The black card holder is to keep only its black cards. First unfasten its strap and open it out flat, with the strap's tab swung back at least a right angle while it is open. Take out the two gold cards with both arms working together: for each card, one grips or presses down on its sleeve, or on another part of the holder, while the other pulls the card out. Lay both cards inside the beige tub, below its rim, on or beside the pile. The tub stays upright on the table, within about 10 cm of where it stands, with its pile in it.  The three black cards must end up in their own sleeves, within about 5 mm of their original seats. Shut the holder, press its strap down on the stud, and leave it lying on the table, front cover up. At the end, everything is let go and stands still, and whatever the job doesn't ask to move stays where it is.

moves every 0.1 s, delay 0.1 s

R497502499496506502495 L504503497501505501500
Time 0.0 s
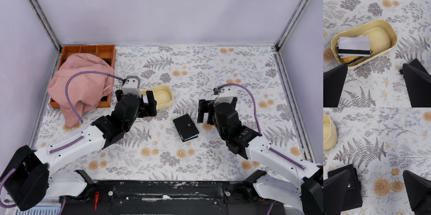C560 R544707371487541590599503513084 L480700374524538589596478483085

R495505498492513504495 L508507494502509501500
R494506498489519506492 L511509491503513502494
R491501499489523508500 L514506491505515501494
R494498500490526509493 L517500492507517500492
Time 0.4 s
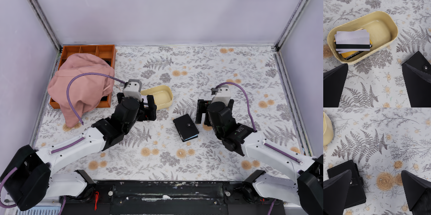C560 R542710370493550587600506504077 L480705371529541586595480477082

R497500499490527508500 L519497492508518500500
R499502497489528507493 L520496492509518499494
R499503495489528507495 L520495492509518499500
R499504494488528507492 L520496492509519499494
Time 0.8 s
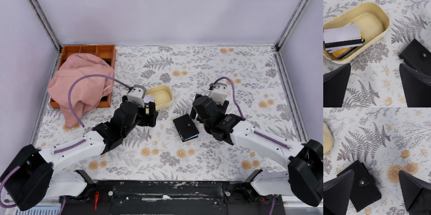C560 R539712370507560580597513482069 L483708368540540582591483463074

R500504493488527506495 L520497491509519499500
R501505493488527505492 L520498491509519500494
R500505492488526505495 L520500491509519500500
R500505491488526504492 L520500492508519500494
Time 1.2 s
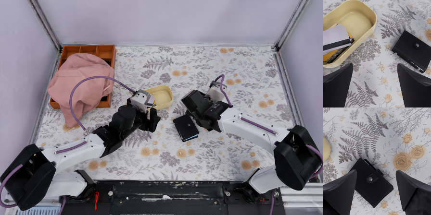C560 R537714370519571568589517457060 L487711365553538576584486448068

R499505490488525505495 L520500492508519500500
R497505488487525505493 L522502490508519500494
R496506487486524506500 L522503489509518499500
R496506487485525506493 L523505489509518499494
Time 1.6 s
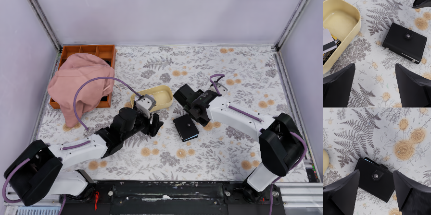C560 R534717369529580552573516434051 L492715362565537567574490434060

R497507486484525506495 L524504490509518499500
R497507485484525506492 L527501491509519499494
R497508485484525506495 L527499492509519498500
R498509484484524505492 L527498494509519498494
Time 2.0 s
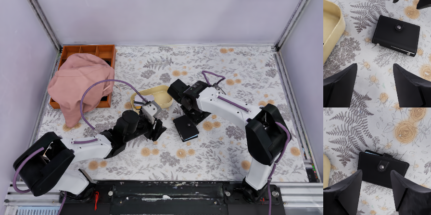C560 R530720367531588534556512418042 L497721359573538557563493423054

R497509485483524505495 L528497496509520498500
R498510486483524505492 L529495498509516497500
R499509486483524505500 L531491502509513495500
R502512487487518503500 L535487507510509493500
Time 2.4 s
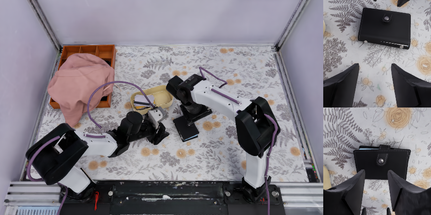C560 R528723366530594518539505408035 L501726356579540547553495416050

R503513487491511501500 L537485510510506492500
R503509489494506499500 L532483511509504492500
R505507490495503498500 L528482512509503492500
R506505492496502497500 L525481514508501492500
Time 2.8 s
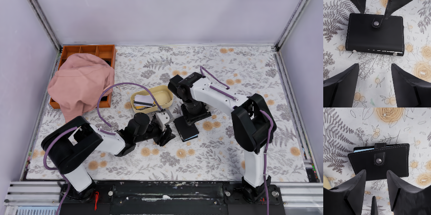C560 R528726365528596509528501404033 L508729356582538543548496412050

R506505492496501497500 L524482514508500493500
R506504492496501497500 L523483513507500493500
R507504492496501496500 L521483512507500494500
R507504492496501496500 L519484512506499494500
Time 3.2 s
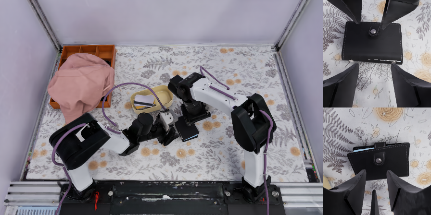C560 R527727365527596508527500404033 L512730357583536542546497411050

R506502493497501497500 L519484512506499494500
R505500495498500498500 L519485511506499494500
R504499496 L516484511505499494500
R502498498 L513483511505499494500
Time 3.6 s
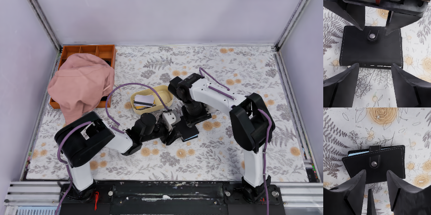C560 R529728363530595505526497404033 L514731358583535542546498411050

R501498500 L512482510505499494500
R500497501 L511481510505499494500
R499497502 L511482510505499494500
R499497501 L511483509504499495500
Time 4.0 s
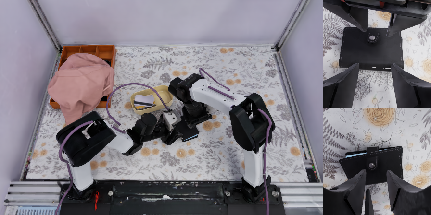C560 R529728362530595504526496404033 L515730358584534543546498411050

R499498502 L509484508504499495500
R499498502 L506490505502499497500
R499498502 L502496501
R499498501
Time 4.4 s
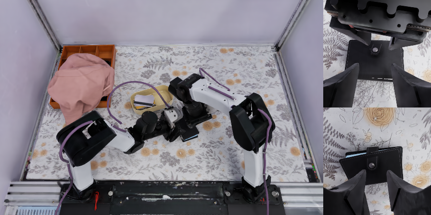C560 R529728362530595504526496404033 L517726361585529545547499412050

R499498501
R499498502
R499498502
R500499507501502500500 L501507501
R500500512502503500500 L503512502
R499502511502503500500 L504517504
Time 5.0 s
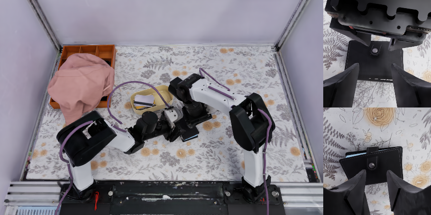C560 R529728363530595504526496404033 L518727361585529545547499412050

R498504510 L504518504
R499511507 L502514503
R498516507 L501511502
R498521506 L498511500
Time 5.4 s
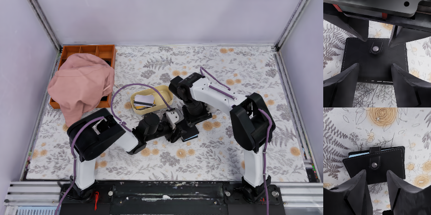C560 R529728364529595505526497403033 L519732362585528545547499412050

R500526504 L497510499
R502524502 L495510498498500502500
R502520502 L495511498498500503500
R501514503499501499476 L495511497498500503500
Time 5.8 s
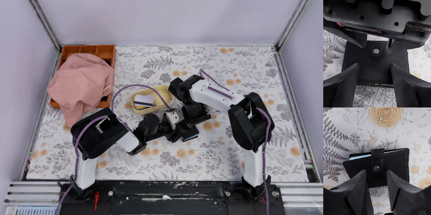C560 R529731364529596506526498403033 L520732362585526545547500412050

R501512503499501498476 L495511497498500503500
R502512502499501498483 L495510497498500503500
R502512501 L495510497498500503500
R502510501 L495510497498500503500
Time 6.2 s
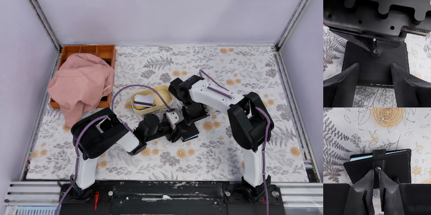C560 R528732365529596506525498403009 L520732362585526545547500412050

R502507501 L495510497498500503500
R502505501 L496510497498501503500
R502505501 L496510497498501503500
R502505500 L496510496498500503500
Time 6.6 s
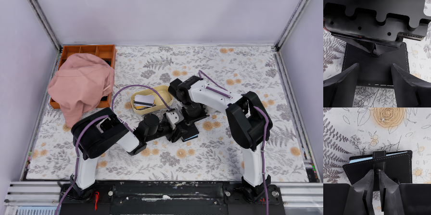C560 R528733365529595506525498403009 L520732362585525545547500412050

R502499500 L496509497498500503500
R502493500 L496509497498500503500
R502492501498501505500 L495509497497500503500
R503490501497501511500 L496509497497500503500
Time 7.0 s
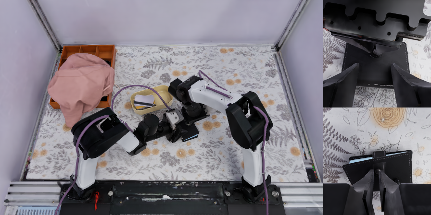C560 R529733365529596505525498403009 L520732362586525545547500412050

R504489501496501517500 L496509497497500503500
R503487500497500521500 L496509497498500503500
R502485499497498522500 L496508497498500503500
R498483498497496523500 L497507497498500502500
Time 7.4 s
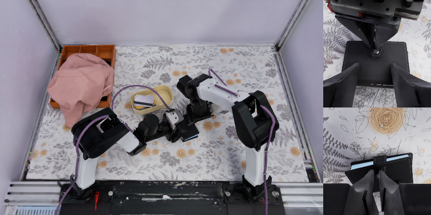C560 R531733366517598500519497402009 L520732362586525545547500412050

R495482498497495525500 L497507498498500502500
R493480497498494526500 L497506498498500502500
R492479497499494527500 L498506498498500502500
R492478497499494527500 L498506498498500502500
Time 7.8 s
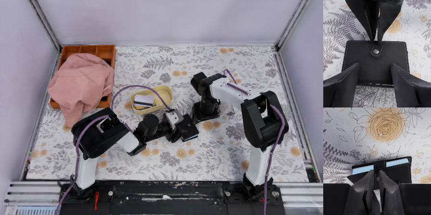C560 R534734366497600494518495402009 L520732362586525545547500412050

R490477498500494527500 L498506498498500502500
R488475499501494527500 L498506498
R486474500503493522500 L498506498
R483473500505493517500 L498506498
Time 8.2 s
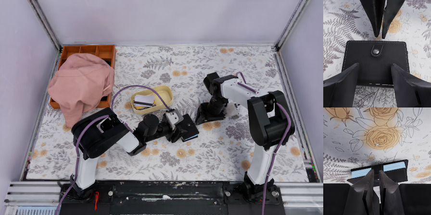C560 R537735366482598489517492402009 L520732362586525545547500412050

R483473500506493513540 L498506498
R484474499505494511540 L498506498
R486475499505495510535 L498506498
R487475500505495509508 L498506498
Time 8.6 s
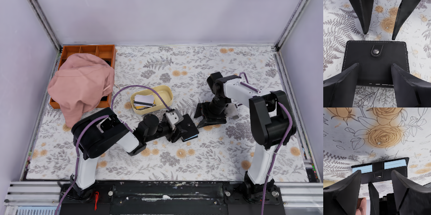C560 R536735366476597489519494402049 L520732362586525545547500412050

R489477500505496507505 L498506498
R491484500503497505500 L498506498
R494492499501498503500 L498506498
R496498499 L498506498
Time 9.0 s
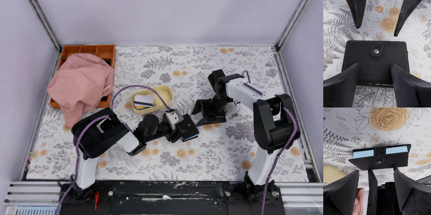C560 R534729366470595493522500402055 L520732362586525545547500412050

R500499501500497500500 L497491498
R503499503502496500500 L496476498
R505499505503494501500 L496463497
R505499507505489503500 L487457493505503504465
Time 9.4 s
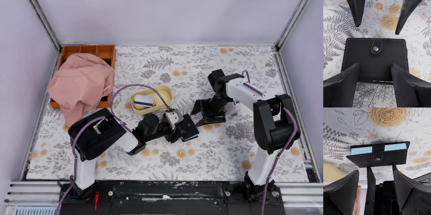C560 R533728365469595492526500403055 L518732361584530545547499412050

R505499509507485505500 L481452491512506505465
R504500509506487504500 L488451496515507501475
R503503509506485504500 L496447504522509498500
R502506509507483505500 L503445510527511495500
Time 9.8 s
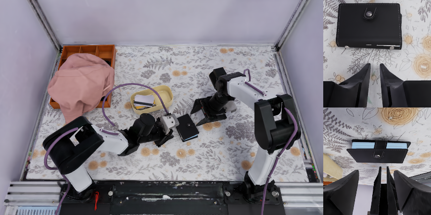C560 R533726366466594494538508408055 L507733353578548539544502410015

R501507510508480506500 L502447508530513495500
R500508511508479506500 L501443509532515494500
R500508512509478507500 L504439511533515493500
R499507512510477507500 L506438513534516493500
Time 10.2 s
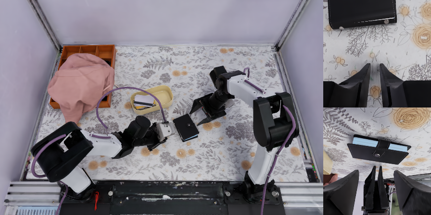C560 R532727367462592493554516418055 L499735349576555535532515406015

R499507510510477508495 L506441512534516494500
R499507510510477508495 L505444511534516494500
R499507511510477508500 L503446511534516495500
R499507511510477508500 L503446511534516495500
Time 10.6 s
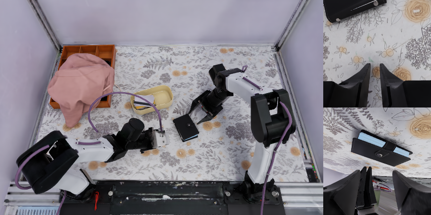C560 R531727368457590491570527434051 L493734346575558532516531406015

R499507510510477508500 L509447513535516494500
R499506509510476508500 L514449515535516494500
R499506508510476508500 L517452515536516494500
R499506507509476508500 L519453516537516494500
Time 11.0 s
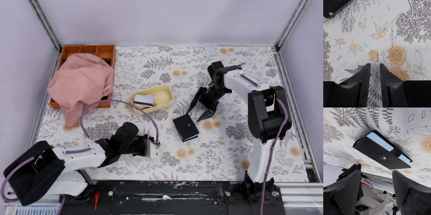C560 R529726371452587490581540458051 L486735342573562529496547412015

R499507506509477508500 L520451517538516493500
R500507505508477508500 L521449518539515492500
R499507505508477508500 L519451518538514493500
R499507505508476508500 L518453518538514493500
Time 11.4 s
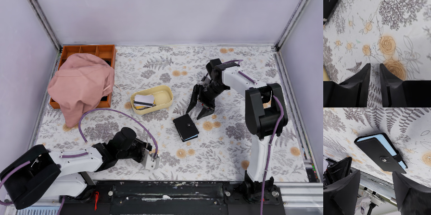C560 R528726373449585488585548478051 L485736340573563528479559422015

R498507504508476508495 L517454518537513494500
R497507503508476508495 L516456517536513494500
R497507501507477507500 L516457516535512494500
R496506500507478507500 L515458516533511494500
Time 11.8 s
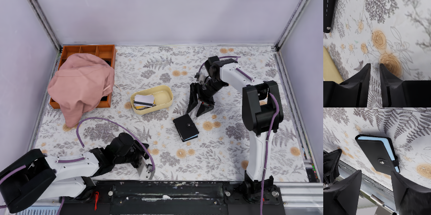C560 R528726375446583484584555502046 L483736339572562529463571440015

R496507499505481506500 L516459517529509493500
R496507499504483506500 L516460516528508493500
R496507500504483506500 L515461516527508493500
R496507500504484506500 L515461514527508492500
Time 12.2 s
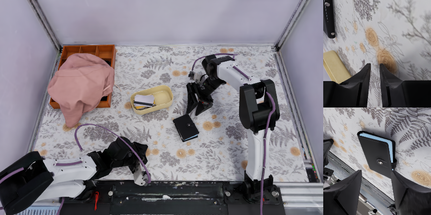C560 R527726375445581479578558524046 L481737337572562531451577459015

R497507500502488504500 L516461515522505491500
R498507499500493503500 L518461516518503489500
R498508499498497502500 L519460517514501488500
R498508500498499501500 L519460517513500487500
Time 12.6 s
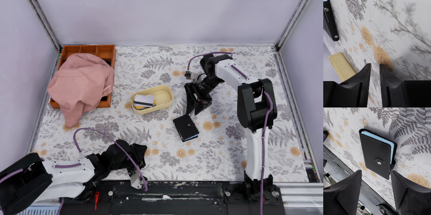C560 R526725375445580477573559533046 L481737337572562532446578468015

R498508501 L520460516512500486500
R498508501 L520460516512500486500
R498507501 L520460516512499486500
R498505501 L520461515511500486500
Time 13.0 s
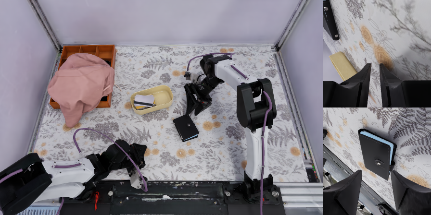C560 R526727374445580475573560532046 L480736338571562533447579469015

L520464514510500487500
R499499502 L519467512509501488500
R499499502 L517471511508501489500
L514475509507501491500
